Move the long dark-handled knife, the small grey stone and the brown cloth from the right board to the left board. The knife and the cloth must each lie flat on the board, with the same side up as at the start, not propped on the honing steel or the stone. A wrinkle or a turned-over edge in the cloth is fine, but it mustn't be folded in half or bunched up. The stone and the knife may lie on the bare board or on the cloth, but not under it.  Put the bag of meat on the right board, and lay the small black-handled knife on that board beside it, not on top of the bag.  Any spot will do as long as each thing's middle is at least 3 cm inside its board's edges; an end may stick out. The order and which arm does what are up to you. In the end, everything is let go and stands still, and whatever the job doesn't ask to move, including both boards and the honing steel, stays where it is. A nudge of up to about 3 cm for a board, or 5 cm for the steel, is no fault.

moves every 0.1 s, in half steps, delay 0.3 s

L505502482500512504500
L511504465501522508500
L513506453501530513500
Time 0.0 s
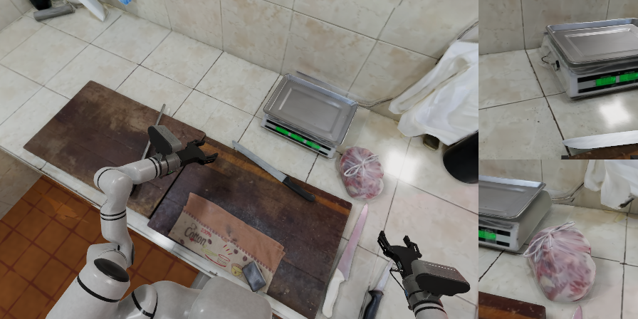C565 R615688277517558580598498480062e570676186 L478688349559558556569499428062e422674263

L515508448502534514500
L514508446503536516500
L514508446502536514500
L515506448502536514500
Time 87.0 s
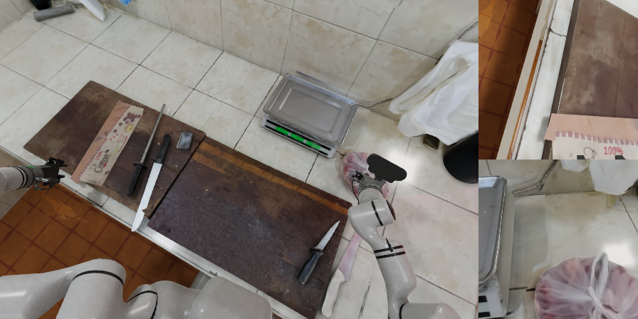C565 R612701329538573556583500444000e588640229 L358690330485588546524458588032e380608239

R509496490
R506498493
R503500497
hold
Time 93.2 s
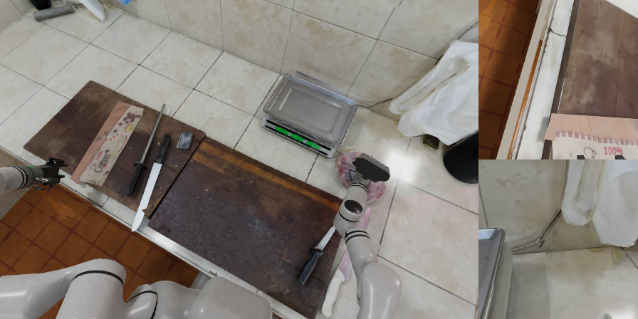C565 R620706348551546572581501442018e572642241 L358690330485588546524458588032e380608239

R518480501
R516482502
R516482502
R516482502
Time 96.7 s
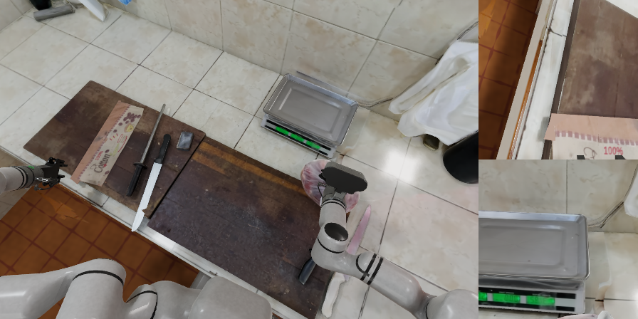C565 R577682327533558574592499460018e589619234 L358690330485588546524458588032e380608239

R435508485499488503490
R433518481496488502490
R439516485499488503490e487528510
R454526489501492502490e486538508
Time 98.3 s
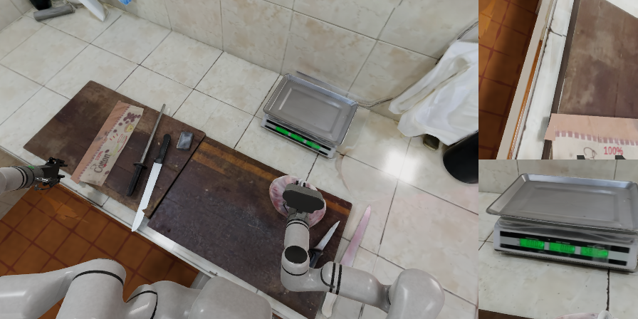C565 R553695319523560576596499472018e581630240 L358690330485588546524458588032e380608239

R492514492
R493512494
R493510494
R495510493
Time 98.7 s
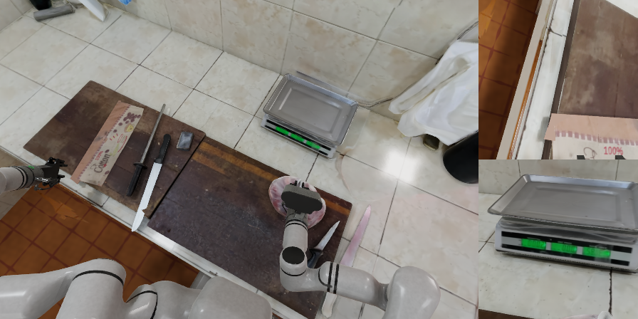C565 R552696320523559577596499472018e580630241 L358690330485588546524458588032e380608239

R495510493
R495508493
R496506495
R498504496
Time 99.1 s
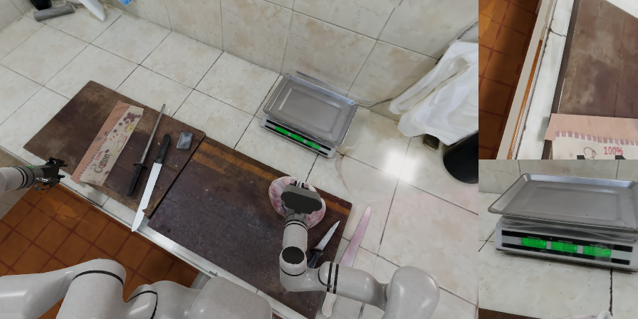C565 R552696320523559577596499472018e580630241 L358690330485588546524458588032e380608239

hold
hold
hold
hold
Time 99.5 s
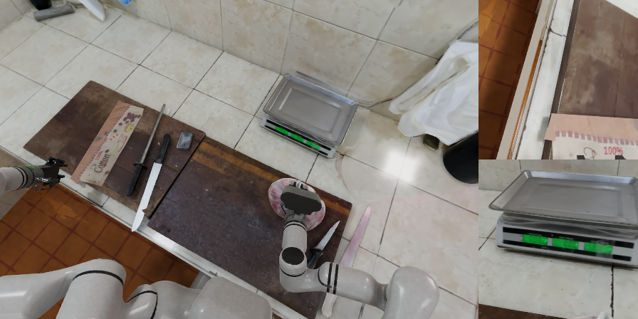C565 R551697319522560577596500472018e580630241 L358690330485588546524458588032e380608239

R500500500498500501529
R500500500498500501529
R500500500500500500524
R499504498500500500506
R499504498
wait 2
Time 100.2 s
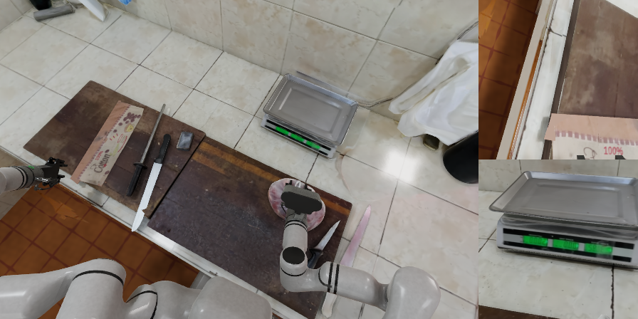C565 R551697319522560577596500472045e580630240 L358690330485588546524458588032e380608239

R499470494
R498440490
R512420477
R527422462
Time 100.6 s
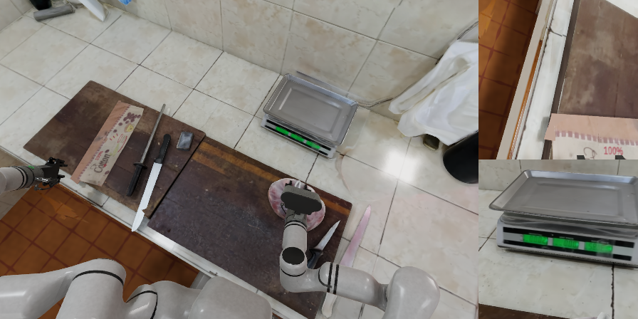C565 R551696318522561576596500472045e581629240 L358690330485588546524458588032e380608239

R546432450
R554440444
R559448440e556470439
R558448442e552470434
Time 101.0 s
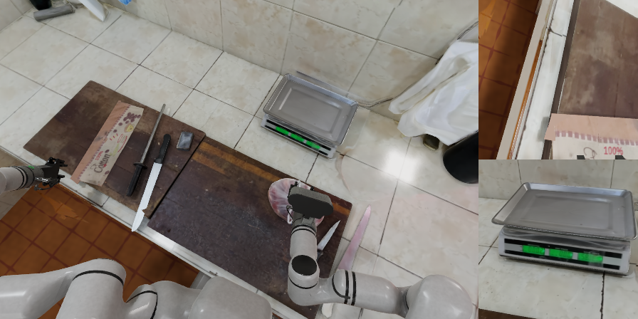C565 R553683312521561576596501473045e585621237 L358690330485588546524458588032e380608239

R537472464
R519490488
hold
hold
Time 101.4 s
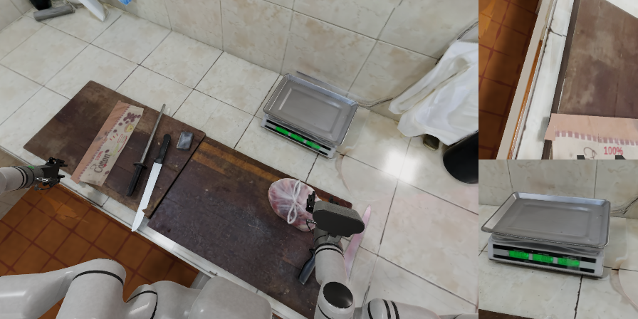C565 R564672301522561576596500472045e595614227 L358690330485588546524458588032e380608239

hold
hold
hold
hold
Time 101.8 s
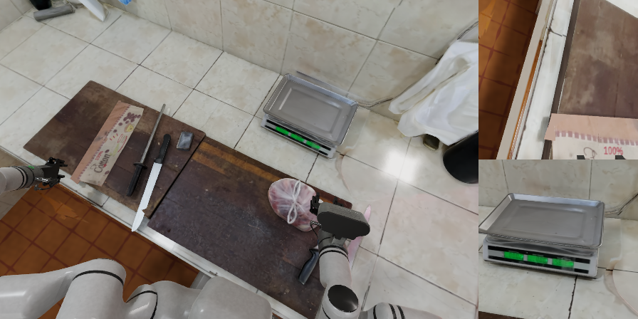C565 R564672301522561576596500472045e596613226 L358690330485588546524458588032e380608239

hold
hold
hold
hold
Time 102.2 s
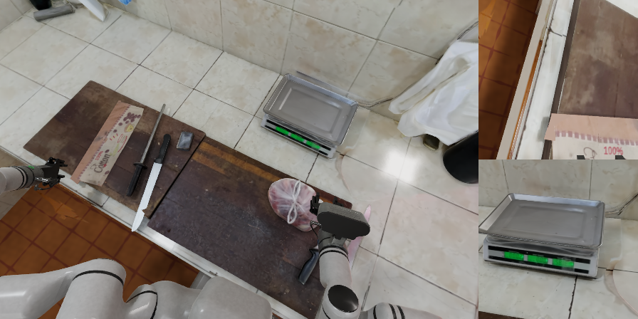C565 R564672301522561576596500472045e596613226 L358690330485588546524458588032e380608239

hold
hold
hold
hold
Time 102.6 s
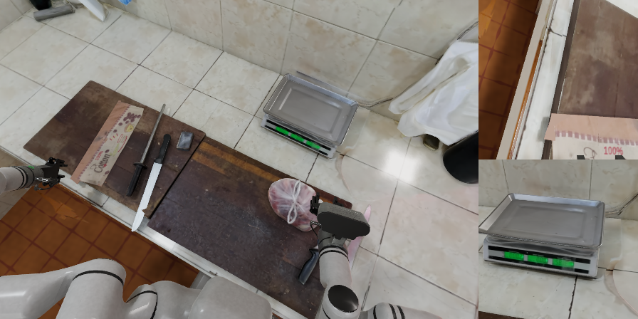C565 R564672301522561576596500472045e596613226 L358690330485588546524458588032e380608239

done
